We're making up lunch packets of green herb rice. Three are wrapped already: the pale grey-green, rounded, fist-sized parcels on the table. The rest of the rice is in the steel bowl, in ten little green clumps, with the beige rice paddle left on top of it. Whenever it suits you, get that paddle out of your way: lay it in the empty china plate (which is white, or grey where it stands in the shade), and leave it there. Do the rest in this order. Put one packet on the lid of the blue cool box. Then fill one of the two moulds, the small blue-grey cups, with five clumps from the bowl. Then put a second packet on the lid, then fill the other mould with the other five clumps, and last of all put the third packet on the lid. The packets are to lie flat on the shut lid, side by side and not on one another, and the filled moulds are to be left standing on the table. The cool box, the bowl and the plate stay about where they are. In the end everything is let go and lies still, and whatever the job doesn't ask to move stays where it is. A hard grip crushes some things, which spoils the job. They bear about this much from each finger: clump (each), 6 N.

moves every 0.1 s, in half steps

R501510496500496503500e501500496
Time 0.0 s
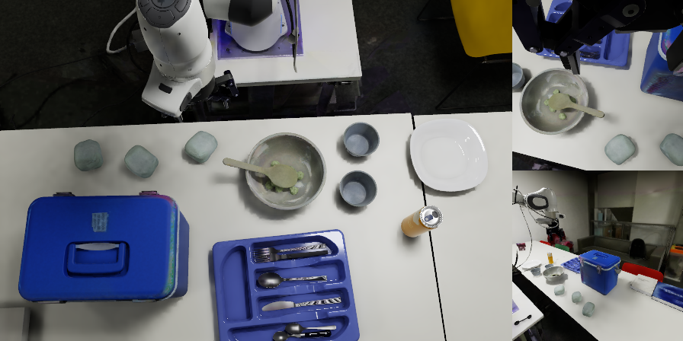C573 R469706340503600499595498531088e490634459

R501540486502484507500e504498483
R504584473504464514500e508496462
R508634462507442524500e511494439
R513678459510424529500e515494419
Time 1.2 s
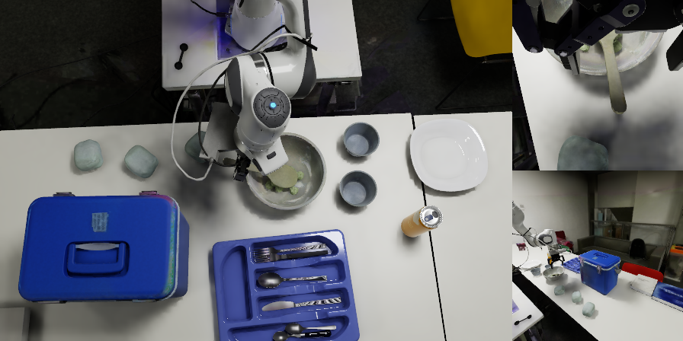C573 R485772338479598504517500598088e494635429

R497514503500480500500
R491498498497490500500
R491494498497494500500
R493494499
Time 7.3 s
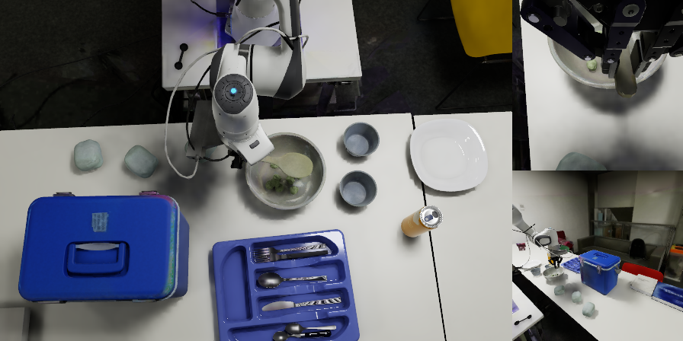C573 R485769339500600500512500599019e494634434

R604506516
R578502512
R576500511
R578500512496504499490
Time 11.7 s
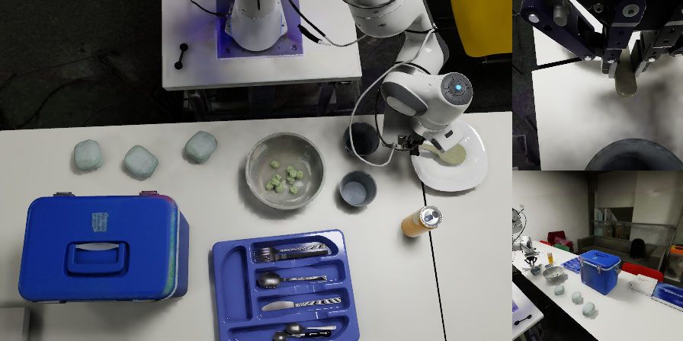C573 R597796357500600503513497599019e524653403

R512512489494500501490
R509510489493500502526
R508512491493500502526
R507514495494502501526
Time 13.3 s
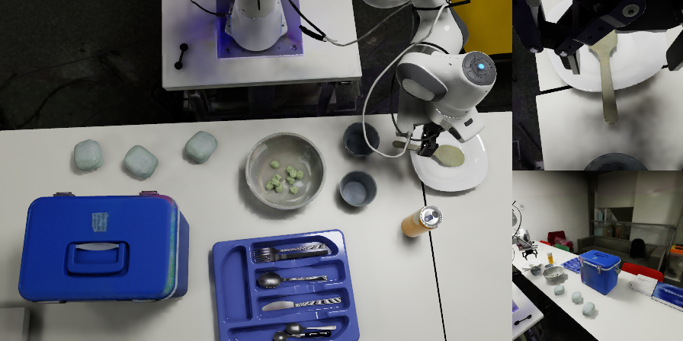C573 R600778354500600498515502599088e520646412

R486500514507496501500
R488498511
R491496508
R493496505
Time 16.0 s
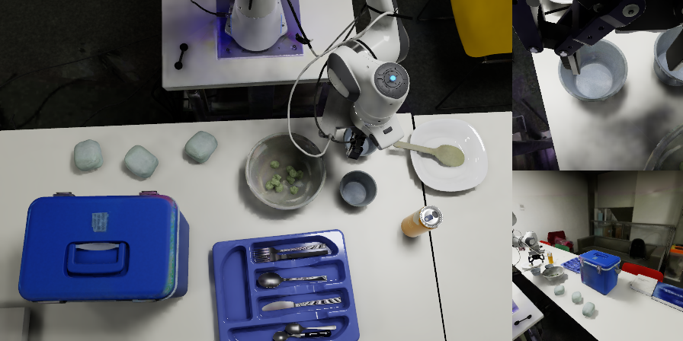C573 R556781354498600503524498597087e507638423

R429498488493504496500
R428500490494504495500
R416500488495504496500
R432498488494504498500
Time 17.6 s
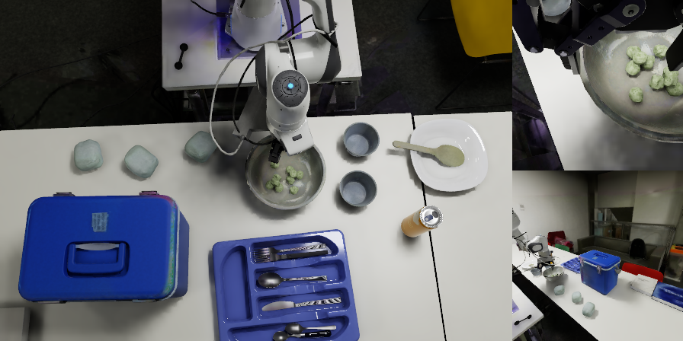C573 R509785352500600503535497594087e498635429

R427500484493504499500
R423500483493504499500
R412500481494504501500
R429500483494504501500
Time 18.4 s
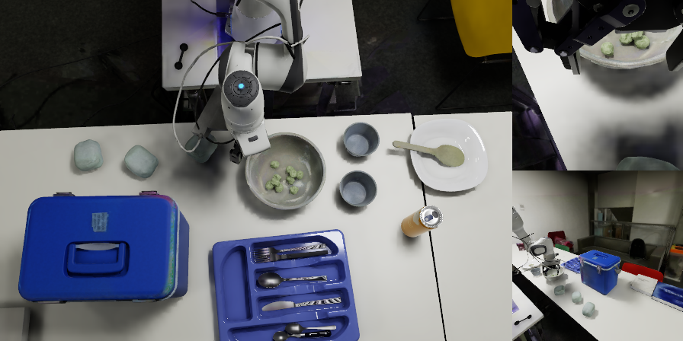C573 R486785352500600502541498591087e493635429

R423508478494504501500
R419512475496504502500
R408514473496504502500
R422512472
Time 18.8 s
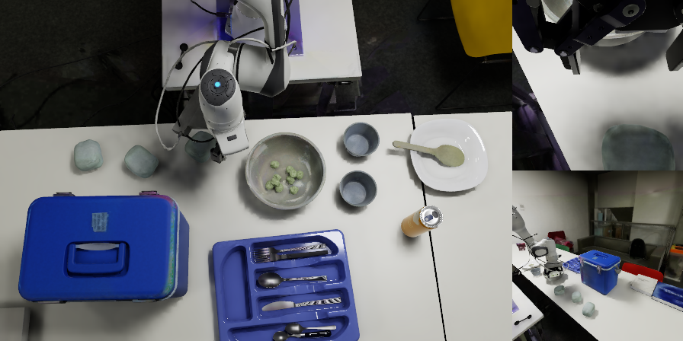C573 R475785352501600502543498590087e491635428

R418514471496504502500
R413514470
R402516468496504502500
R419514469
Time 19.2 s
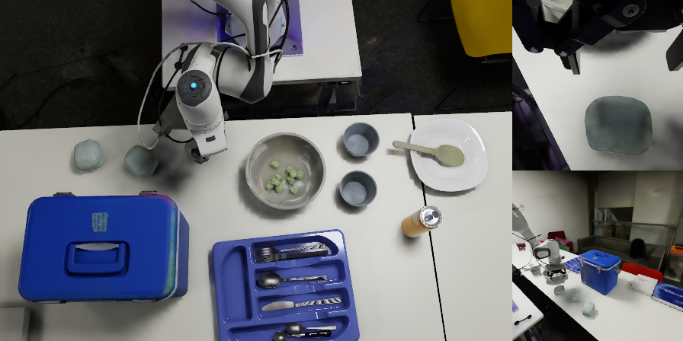C573 R464786351501600501545499589087e488636425

R413516470497504503500
R410516470497506503500
R401516470499506502500
R416516472
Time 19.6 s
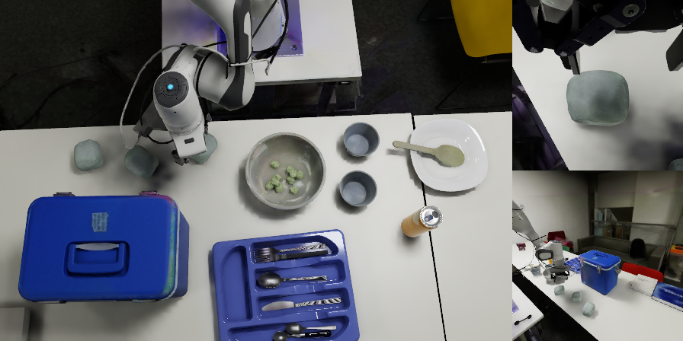C573 R453786350501600500548500588087e485637422

R411516473499504502500
R408518476500504503500
R398518476500504503500
R414516478
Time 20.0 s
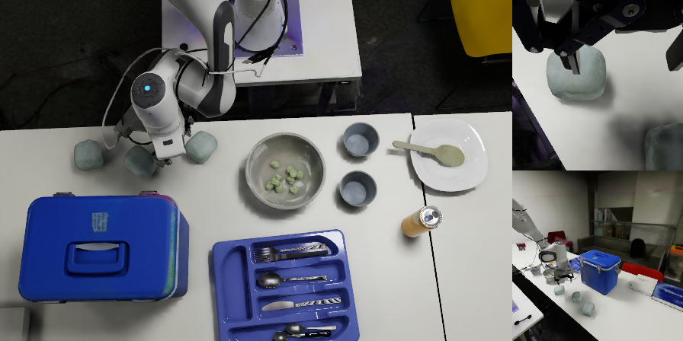C573 R441787349500600499551501586087e481639419

R411516479502504501500
R410518477503504500500
R407516478503504500500
R413516480
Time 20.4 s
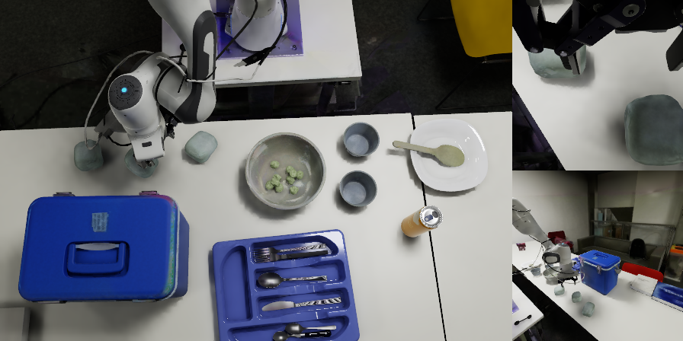C573 R430788348500600499553501585087e478641415

R422518482502504501500
R433518481
R443516481
R452516483
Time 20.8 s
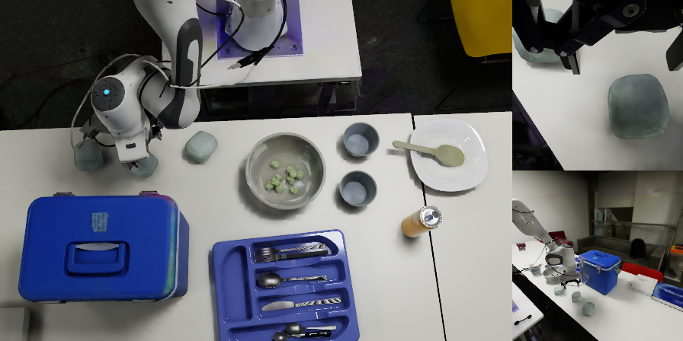C573 R422789347500600499555501584087e475643413

R456514484503502500500
R460514485
R462512487
R463512488
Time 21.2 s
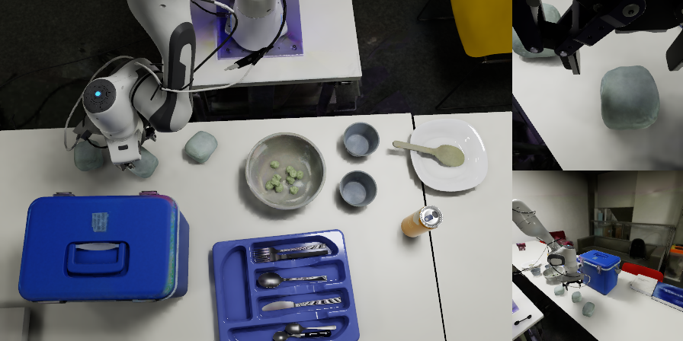C573 R418789346501600499556500583087e473644411

R463512488
R468512489
R475512490
R479512491
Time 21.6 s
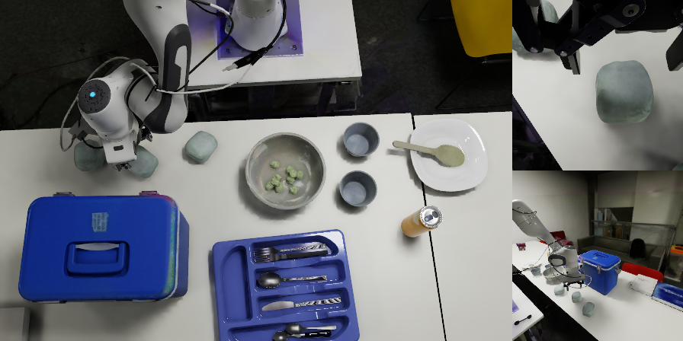C573 R416789346501600499556500583087e472645411

R482512490
R484512492
R484512492
R486510491
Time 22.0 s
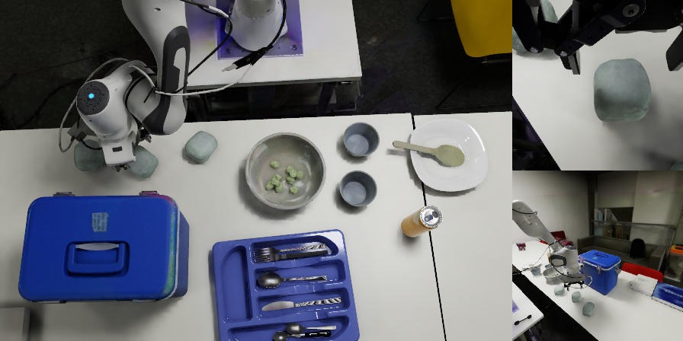C573 R415790346500600500555500583087e471646410

R489508494
R494504495
hold
hold
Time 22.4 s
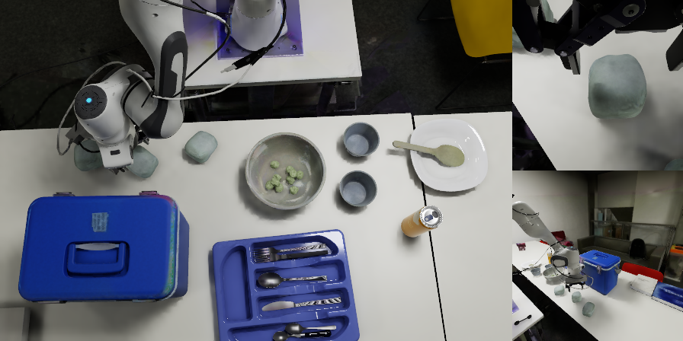C573 R413791345500600500555500583087e470647408

hold
R503498503
R503498503
R503498503
R503498503
R503498503
R503498503
R503498503
R503528503
R502558504500502500500
R500558503
R497580497
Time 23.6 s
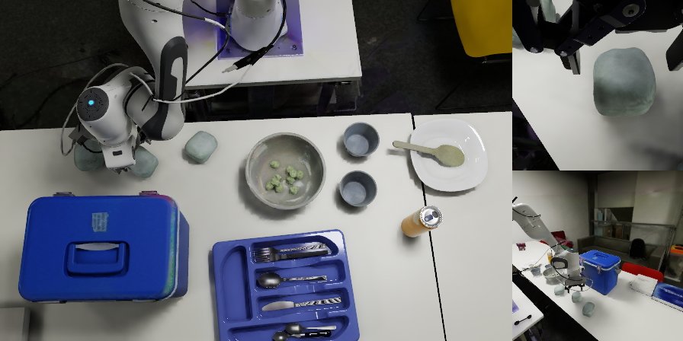C573 R414794346501600501556498583087e470648407

R495592491
R495576488
R490554487
R489532485
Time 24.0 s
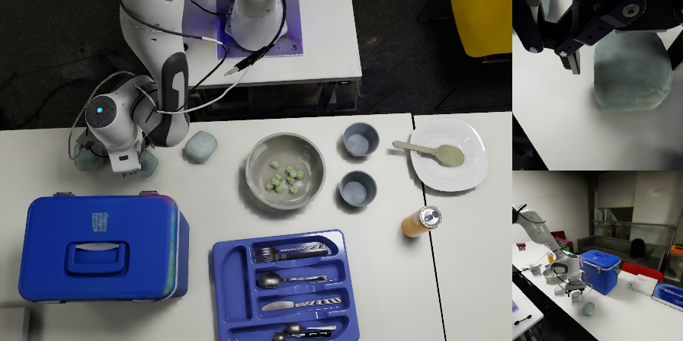C573 R415804347501600502556498583088e467653401

R492524488
R493524489
R493520489496502502460
R493516489496502502460
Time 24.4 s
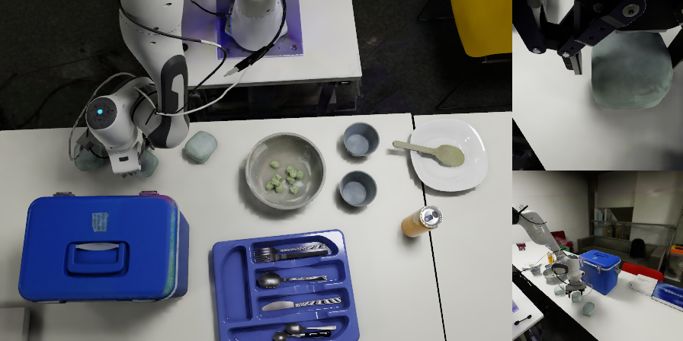C573 R414805346500600502556498583080e466654400

R495514491496500502460
R496514492497500500460
R495518493497500500460
R496518492497500500460
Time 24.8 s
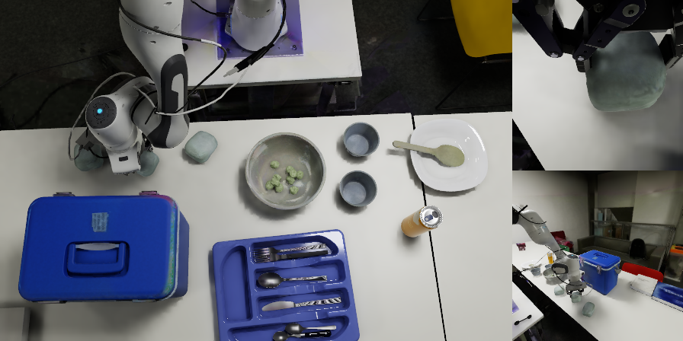C573 R414805346500600501556499583065e466653401

R498502496497500500460
R501486498497500500460
R501446498
R501404498
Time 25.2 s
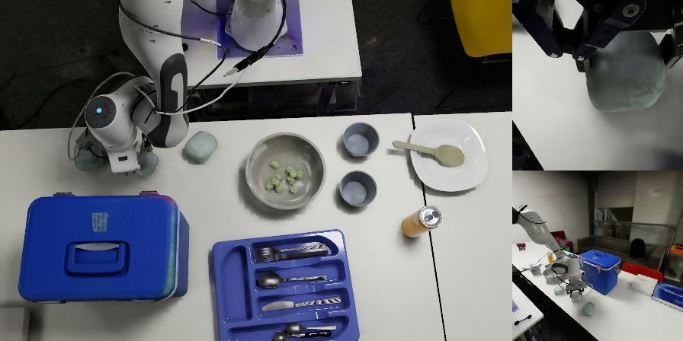C573 R414803346501600501556499583065e467652402

R500374497
R497358500
R502390504
R506432508
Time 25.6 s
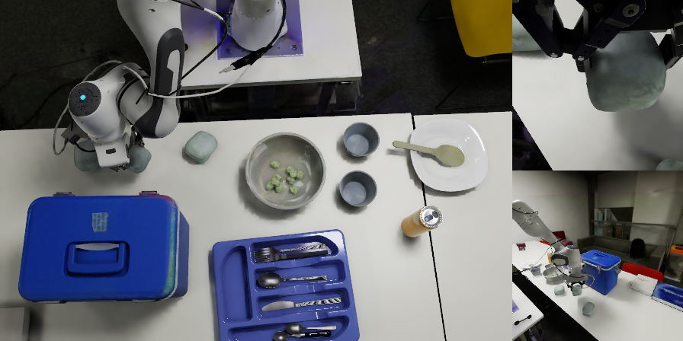C573 R412787344501600498555501584065e471646410

R510468510503504503490
R510490513505504504490
R508496512505504504490
R505494509505504504490
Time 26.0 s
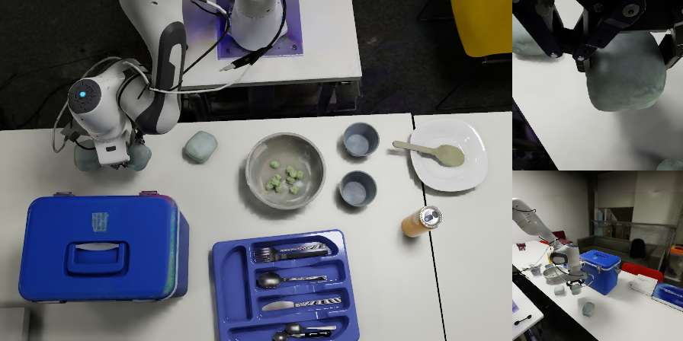C573 R413786345501600499555500584065e472644412

R503492505
R500490503
R500490503
R500494503
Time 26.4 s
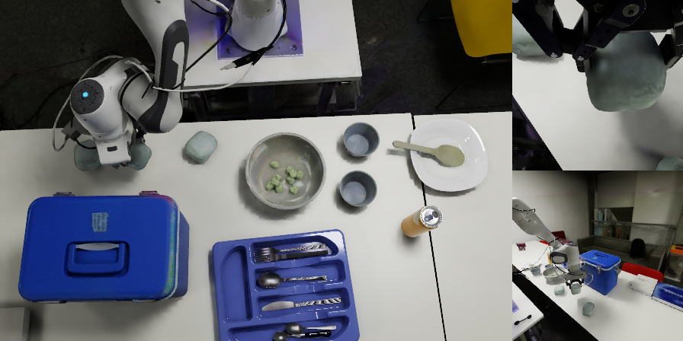C573 R413785345500600500556500583065e473644412

hold
hold
hold
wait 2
R487474494499494502490
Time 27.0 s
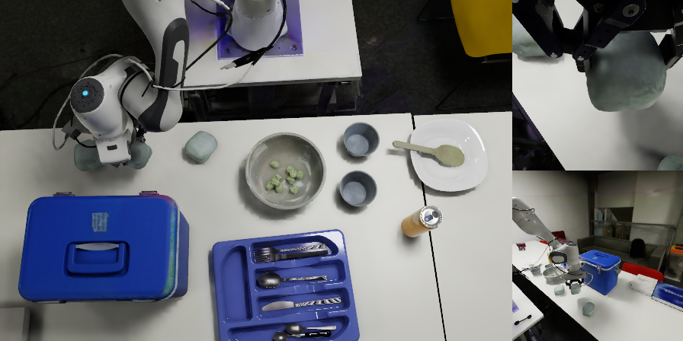C573 R414784345500600500556500583065e473643413

R474448491499490502490
R454406483497482503490
R439376476496476502490
R430358471495470503490
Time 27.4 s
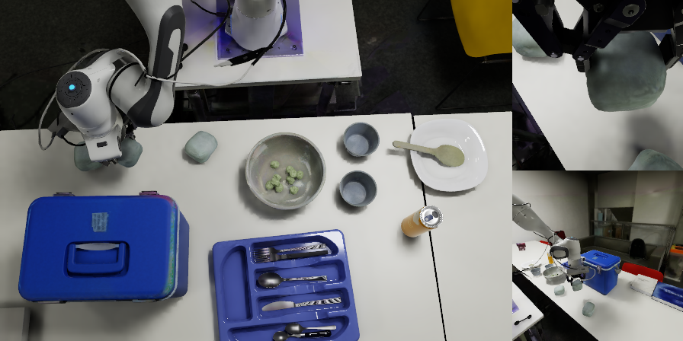C573 R409772343498600500551501586065e474641417

R427352469495468503490
R427356463496466502490
R429362457497466503490
R431368443497466503490
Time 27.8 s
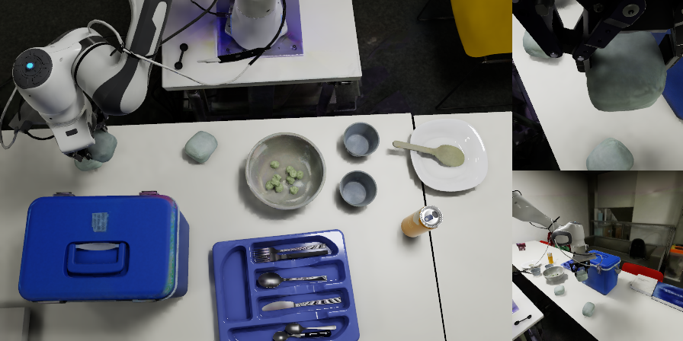C573 R399750339497600497538504592065e476639422

R433374434497466503490
R435382418497466503490
R437390404497466503490
R444418394499468502490
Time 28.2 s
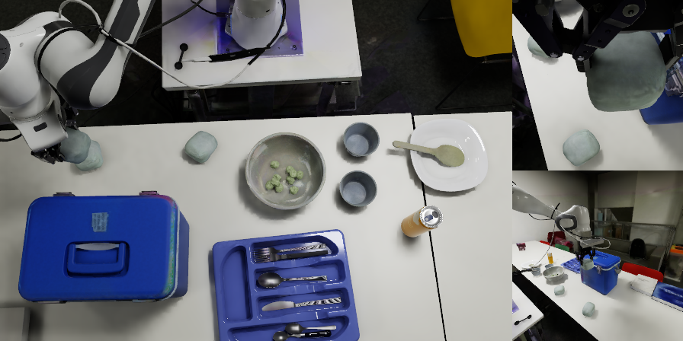C573 R393729331494600495525506597065e475639421

R455446388499470502490
R463466384498472499490
R471488406498478499490
R475496402497480497490
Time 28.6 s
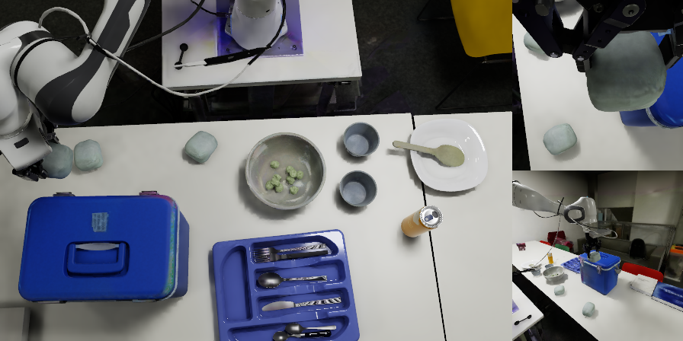C573 R389720319492600495515506599065e472643414

R480500395497478497490
R483498382495476496490
R487504399495480496490
R487514393495482496490
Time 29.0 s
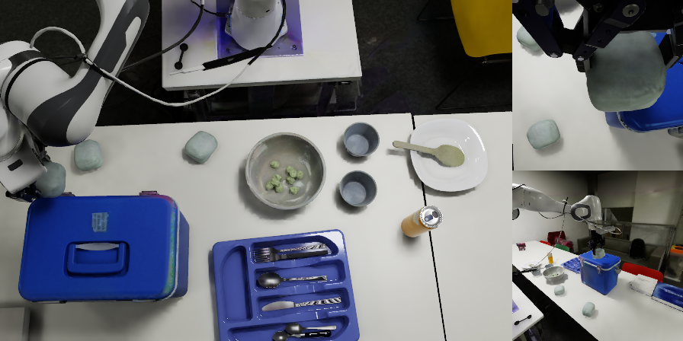C573 R388718308491599494508506599065e468649407

R488522389494482495490
R490524393495482493490
R491550401495484493490
R489574410495488493490
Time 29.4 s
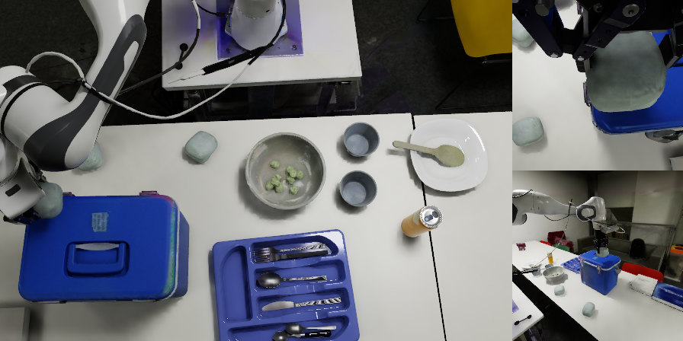C573 R388719298491599494504506600065e465655399

R490596430495490493490
R492608447495492493490
R493584458492492494490
R495556465491494495490
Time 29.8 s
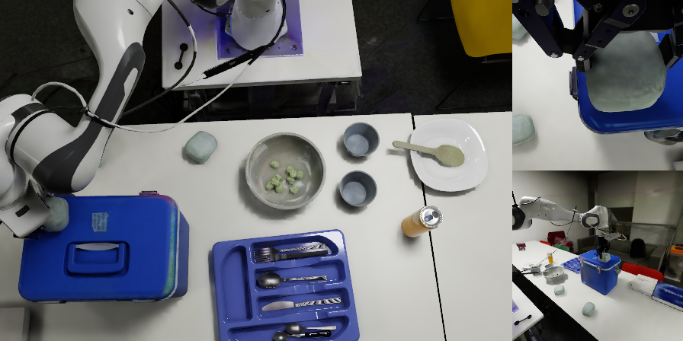C573 R387731294491600496503504600065e462661395

R499532470489494494490
R502518473489494494490
R503518474489494494490
R502518476491494495490
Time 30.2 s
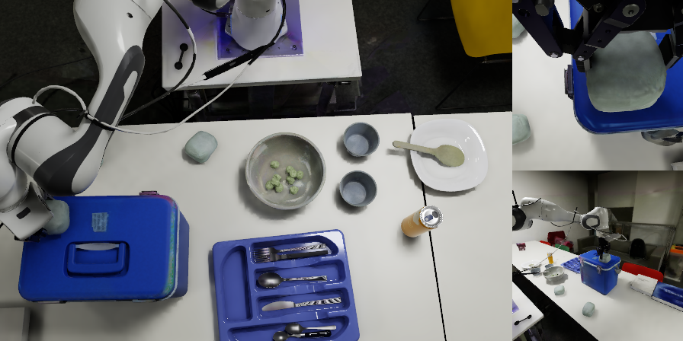C573 R387732292492600494502506600065e462662394

R501520480494494495523
R497522487495496496523
R496516492497496497523
R498512496498498499516
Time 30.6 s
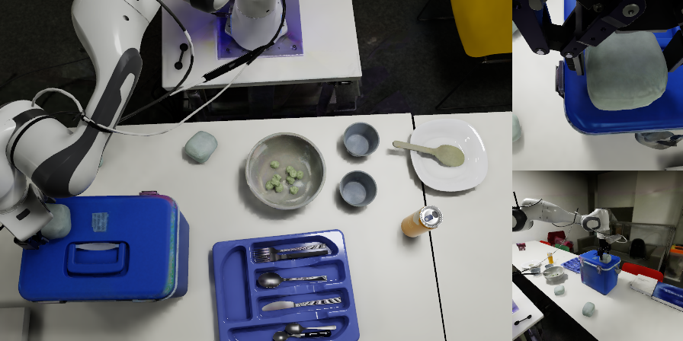C573 R387734290494599491500509600084e461662394

R500506497500500500507
hold
R504486501
R506470505
R506434505
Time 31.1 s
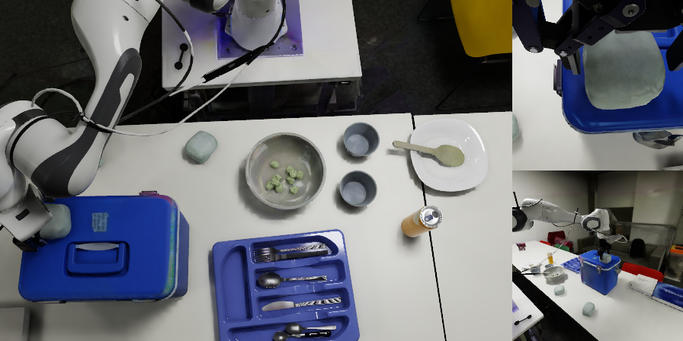C573 R386733290494599490500510600088e461662394

R506402508
R506386508
R503384505
R501422506
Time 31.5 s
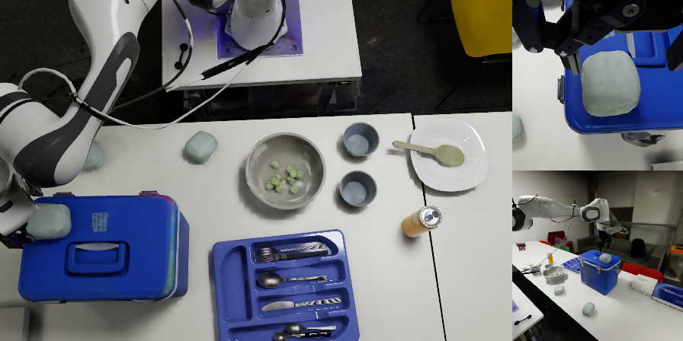C573 R387720290493599489499511599088e461662394

R500458503
R499490502
R500506500505502497500
R499508502505502497500
